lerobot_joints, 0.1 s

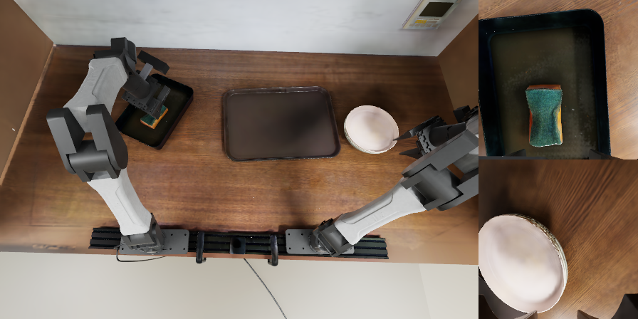R joints -53 121 100 -64 -21 9, 282 -514 97, 34 14 -93, -81 -46 -36, 46. L joints 7 117 96 -57 8 37, 408 297 92, 23 -12 -97, -52 -85 -2, 73. Camera -31 1 808, 35 -1 -94, 0 -100 1
{"right_j1.pos": -53.2, "right_j2.pos": 120.8, "right_j3.pos": 99.9, "right_j4.pos": -63.8, "right_j5.pos": -20.8, "right_j6.pos": 8.6, "right_grip.pos": 62, "left_j1.pos": 7.1, "left_j2.pos": 117.4, "left_j3.pos": 96.5, "left_j4.pos": -56.5, "left_j5.pos": 8.3, "left_j6.pos": 37.5, "left_grip.pos": 99}

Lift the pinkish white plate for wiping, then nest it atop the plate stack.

{"right_j1.pos": -53.4, "right_j2.pos": 109.8, "right_j3.pos": 94.7, "right_j4.pos": -63.5, "right_j5.pos": -22.1, "right_j6.pos": 8.0, "right_grip.pos": 62, "left_j1.pos": 8.0, "left_j2.pos": 109.0, "left_j3.pos": 96.4, "left_j4.pos": -60.5, "left_j5.pos": 8.5, "left_j6.pos": 38.3, "left_grip.pos": 99}
